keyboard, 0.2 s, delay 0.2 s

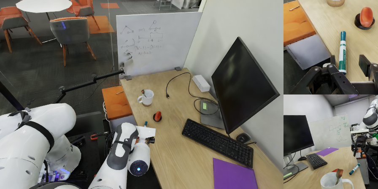R 71 811 419, 11 64 76, 99 -1 -13, 48. Camera 892, 6 74 68, 100 -8 0

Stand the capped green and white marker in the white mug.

> x1
